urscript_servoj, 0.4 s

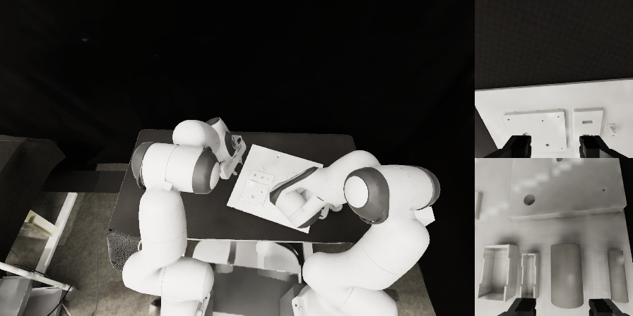R joints -32 20 50 -161 57 194 20, 364 -188 62, 21 11 -97, -28 -94 -17, 40. L joints -4 24 -8 -123 -32 137 -10, 523 90 106, -16 -38 -91, 93 -36 -2, 38. Camera -145 49 1152, 57 4 -82, 7 -100 1
servoj([-0.5585, 0.3472, 0.8722, -2.8109, 0.9954, 3.3941, 0.3419]) # right
rq_move(123) # right
servoj([-0.0752, 0.4191, -0.1362, -2.1436, -0.5511, 2.3897, -0.1818]) # left
rq_move(132) # left

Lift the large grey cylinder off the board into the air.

servoj([-0.5766, 0.3585, 0.8851, -2.8079, 1.0018, 3.3987, 0.3273]) # right
servoj([-0.0831, 0.3676, -0.1681, -2.1982, -0.6071, 2.4095, -0.1905]) # left
rq_move(133) # left
